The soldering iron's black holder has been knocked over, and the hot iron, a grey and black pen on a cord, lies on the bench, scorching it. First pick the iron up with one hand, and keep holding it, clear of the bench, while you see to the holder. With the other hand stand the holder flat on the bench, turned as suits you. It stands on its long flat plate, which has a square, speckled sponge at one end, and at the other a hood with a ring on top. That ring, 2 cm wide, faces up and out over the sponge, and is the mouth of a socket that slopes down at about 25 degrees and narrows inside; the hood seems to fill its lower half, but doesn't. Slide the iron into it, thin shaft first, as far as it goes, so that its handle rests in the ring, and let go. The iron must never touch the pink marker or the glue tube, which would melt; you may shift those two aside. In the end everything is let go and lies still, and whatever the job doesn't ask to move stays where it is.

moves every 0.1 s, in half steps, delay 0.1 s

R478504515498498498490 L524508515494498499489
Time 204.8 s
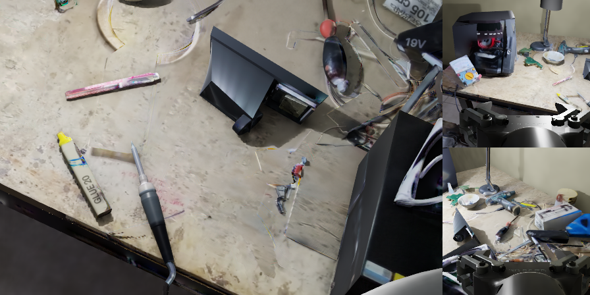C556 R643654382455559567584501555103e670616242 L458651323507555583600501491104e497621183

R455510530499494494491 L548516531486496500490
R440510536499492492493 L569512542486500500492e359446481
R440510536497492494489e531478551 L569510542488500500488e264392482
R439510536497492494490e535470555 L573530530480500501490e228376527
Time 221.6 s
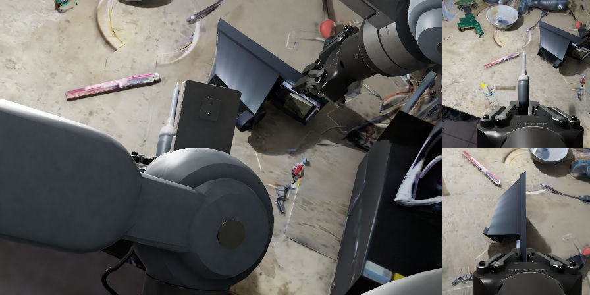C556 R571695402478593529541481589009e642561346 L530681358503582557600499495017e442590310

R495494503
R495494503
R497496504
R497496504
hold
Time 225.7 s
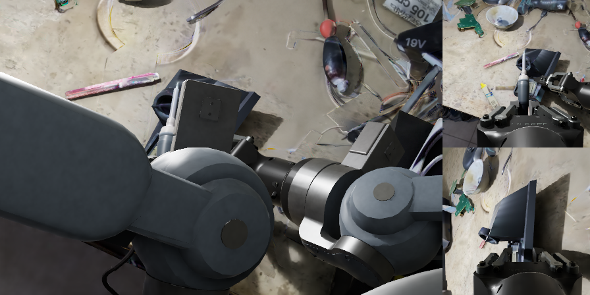C556 R544705379451569554569568476034e654603328 L530681358503582557600499495017e445583315

R516516490495498491500 Le507486509
R514512490497498492500e503504494 L500502500494502501490e505480509
R509508491497498492500e503506494 L500502500490506503490
R514500488 L499504504481508503490
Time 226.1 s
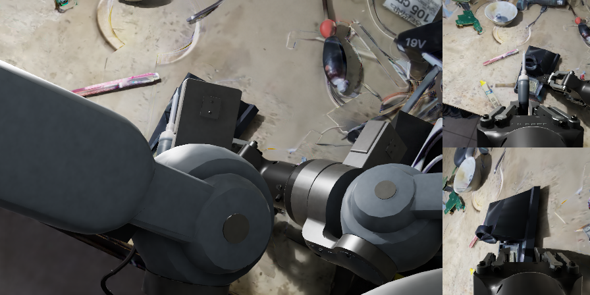C556 R547708379456573552574563475040e654602329 L530682357504584554600500493017e446580316

R518494486 L500506502475510505490
R525474477 L499502510479508503490
R525452467 L499502508481508503490
R525438463500500502500e552476463 L499504506483508504490
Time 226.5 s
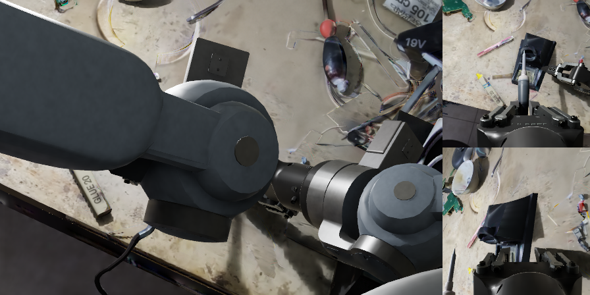C556 R551704376457574552574562474040e658600326 L531684356505592539599501486017e446576317

R512464473e535494468 L499500508492504503490
R512466471 L499502506490504503490
R521454467500498502500 L502504500484506502490e505500505
R523444467 L501502508486506502490e507500505
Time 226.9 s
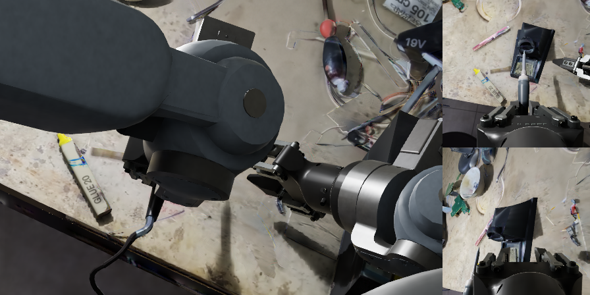C556 R556694372456573552574563474040e665596321 L531684356504595529598502481017e447574318

R511464475 L499502506490502503490
R509470477e524492471 L500502502492502503490
R513474478500498502500e527494467 L501500504492504501490
R513474478 L499502504492502501490
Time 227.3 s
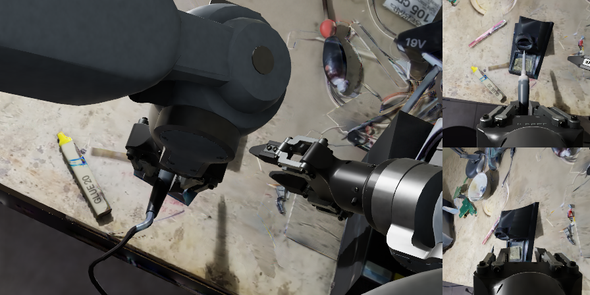C556 R559686369455572553573563475040e671591316 L531685356504598521597501477017e448574319

R509480481 L499500506494502501490
R504482486 L501500504
R504486488 L501500504496500499490
R503490490 L502500500496502501490
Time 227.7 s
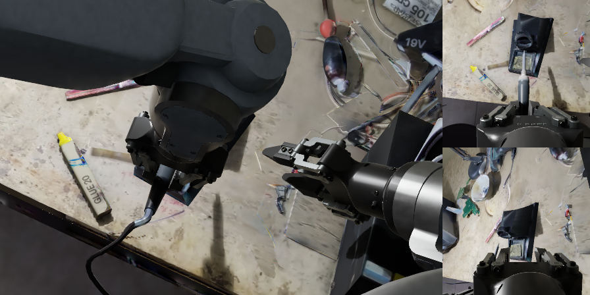C556 R561682366455572553573564475040e675588313 L531686356503599517597501475017e449573320

R505490491 L499498504
R505490491 L500500502496500499490
R503490490e510502483
R503494492e508504485 L499500504498500502490e511482510
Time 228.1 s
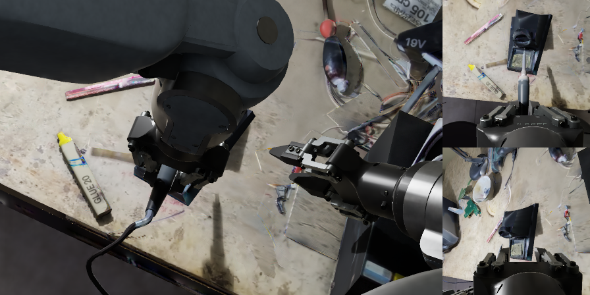C556 R562679365454572553573564475040e676587311 L531686356503599514597501474017e450573321

R501500490 Le511482510
R501504492
R499504494
R501504494
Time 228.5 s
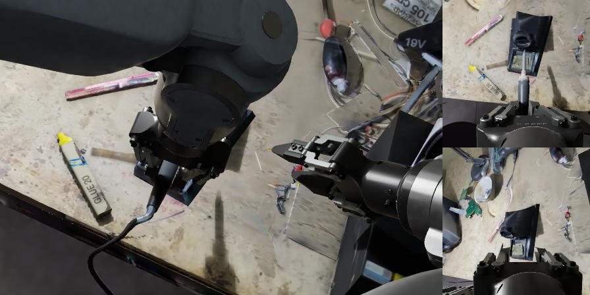C556 R562678365454572553573564475040e677587310 L531685356503599514597501474017e451571322

R501504494
R501504496
hold
hold
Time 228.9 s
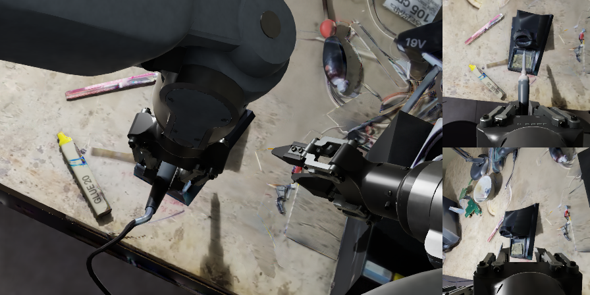C556 R562678364454572552573564475040e677587310 L531686356503599514597501474017e451571322

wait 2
L502506512
L505512525
L503516535498498500490
L503516535
L507516539
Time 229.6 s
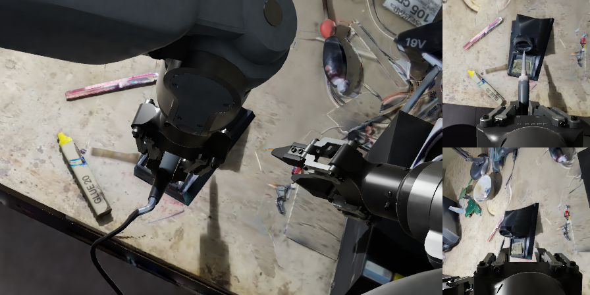C556 R562678364454572552573564475040e677587309 L532688361503599513597501474017e454572323

L511516540
L512518542e534502519
L510518544e534500519
L506516541
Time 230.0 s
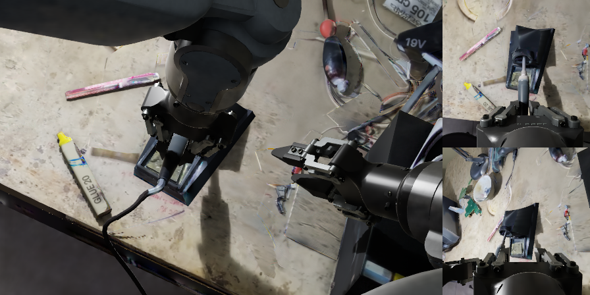C556 R562679364454572552573564475040e677587309 L534691368503599512597500474017e459573326

L505514539
L503512523
L502510516
L505510519
